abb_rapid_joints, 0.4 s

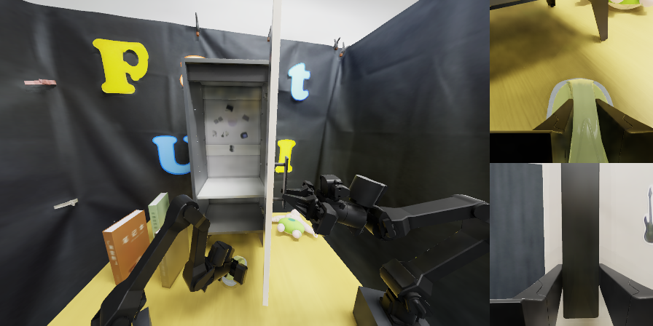R joints 6 52 32 36 0 0, 81 -51 489, 23 94 27, 97 -24 0, 28. L joints 7 131 29 70 -15 -8, 282 91 69, 71 -50 -50, -58 -82 -1, 14. Camera -264 93 656, 97 -9 -22, -10 -100 0
T_ROB_R: MoveAbsJ [6.4,51.7,31.8,35.6,-0.1,0.1], vmax, fine, tool0;
T_ROB_R: g_MoveTo 28.1;
T_ROB_L: MoveAbsJ [6.8,131.2,29.4,70.4,-14.5,-8.4], vmax, fine, tool0;
T_ROB_L: g_MoveTo 13.8;

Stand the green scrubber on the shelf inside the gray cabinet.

T_ROB_R: MoveAbsJ [6.5,51.9,31.7,35.7,-0.7,-0.2], vmax, fine, tool0;
T_ROB_R: g_MoveTo 23.9;
T_ROB_L: MoveAbsJ [6.8,120.7,27.8,61.5,-14.5,-8.3], vmax, fine, tool0;
T_ROB_L: g_MoveTo 5.9;
